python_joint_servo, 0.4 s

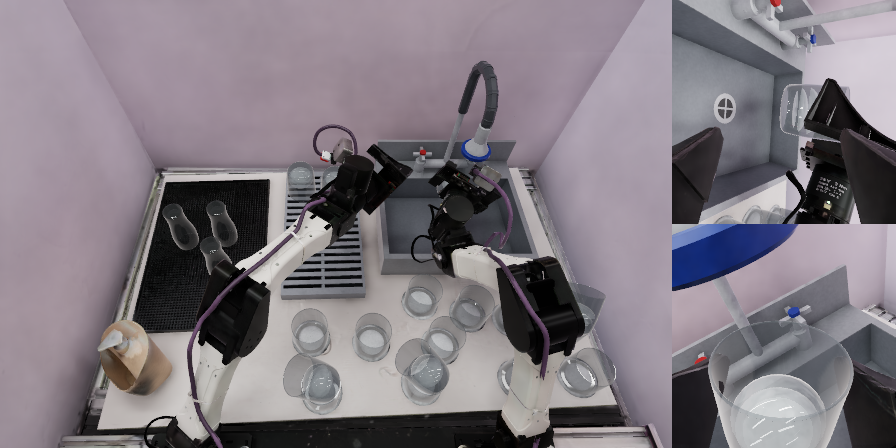R joints 14 117 68 61 43 8, 562 -274 212, 86 -49 14, -43 -85 -29, 78. L joints -36 128 113 -5 -4 -69, 525 -97 231, 80 -49 -33, 6 -49 87, 85. Camera -85 46 934, 57 -1 -82, 0 -100 1
right.servo_j([0.251, 2.051, 1.192, 1.057, 0.759, 0.146])
right.gripper.move(0.078)
left.servo_j([-0.626, 2.230, 1.969, -0.080, -0.068, -1.204])
left.gripper.move(0.085)

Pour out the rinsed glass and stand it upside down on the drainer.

right.gripper.move(0.037)
left.servo_j([-0.572, 2.259, 1.958, 0.006, 0.146, -1.480])
